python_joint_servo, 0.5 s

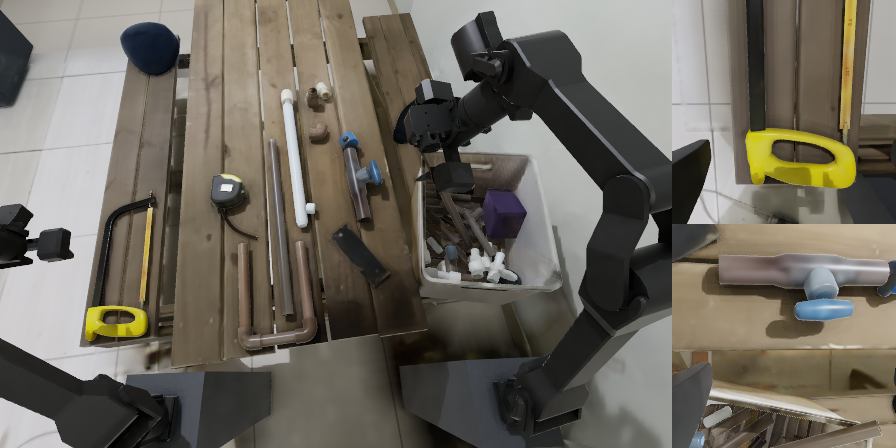R joints 13 114 107 -70 -20 -83, 408 -160 168, 14 37 -92, 98 9 19, 83. L joints 46 131 92 -48 5 40, 309 614 -27, 10 -2 -99, 10 -99 3, 84. Camera 59 4 655, 41 -2 -91, -4 -100 0
right.servo_j([0.219, 1.988, 1.873, -1.221, -0.343, -1.442])
right.gripper.move(0.083)
left.servo_j([0.811, 2.283, 1.604, -0.836, 0.084, 0.703])
left.gripper.move(0.084)

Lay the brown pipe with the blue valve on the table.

finish()
